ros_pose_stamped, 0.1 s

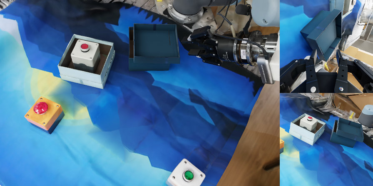R 272 150 155, 1 -83 -56, 18 -55 82, 50. Camera 791 313 743, -43 -27 -86, -60 80 5
pose: {position: {x: 0.2716, y: 0.1499, z: 0.1549}, orientation: {x: 0.879, y: 0.084, z: -0.037, w: 0.468}}
gripper: {position: 0.0500}

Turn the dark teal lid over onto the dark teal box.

pose: {position: {x: 0.2909, y: 0.1763, z: 0.1437}, orientation: {x: 0.769, y: -0.020, z: -0.035, w: 0.638}}
gripper: {position: 0.0501}
